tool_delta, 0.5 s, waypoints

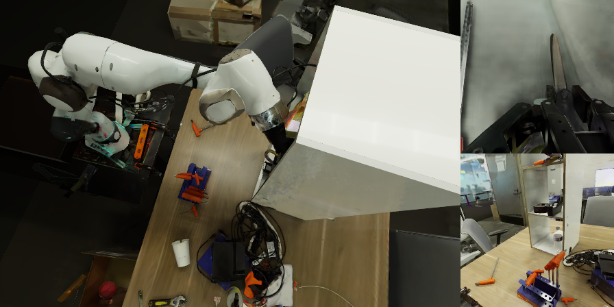R 194 629 162, 55 65 -52, -51 -23 -83, 20. Camera 1271, 0 95 30, 100 0 0

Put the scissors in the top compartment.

R506499508498503500480
